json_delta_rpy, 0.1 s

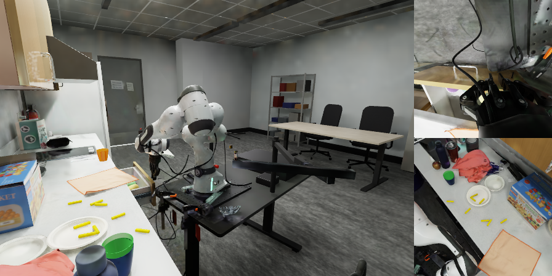R 177 -282 90, 1 -19 -98, 21 96 -18, 23. Camera 811 850 612, -68 -70 -21, -71 70 0

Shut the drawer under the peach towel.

{"arm": {"position": {"x": 4.3, "y": -0.9, "z": -0.6}, "rotation": {"roll": -0.3, "pitch": -0.3, "yaw": 0.1}, "grip": 0.27}}
